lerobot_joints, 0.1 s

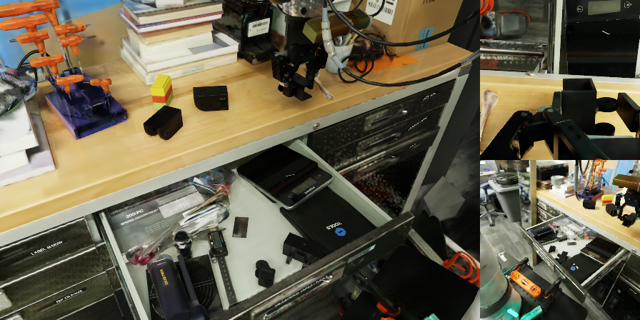R joints -6 8 -19 -114 2 120 -16, 526 -235 423, -4 0 -100, 18 98 0, 57. Camera 72 370 842, 56 -52 -64, -69 -73 0
{"j1.pos": -5.6, "j2.pos": 7.8, "j3.pos": -18.9, "j4.pos": -113.7, "j5.pos": 2.1, "j6.pos": 120.4, "j7.pos": -15.5, "grip.pos": 67}

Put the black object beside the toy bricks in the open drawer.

{"j1.pos": -4.9, "j2.pos": -1.5, "j3.pos": -18.8, "j4.pos": -126.8, "j5.pos": -0.8, "j6.pos": 126.6, "j7.pos": -13.3, "grip.pos": 20}
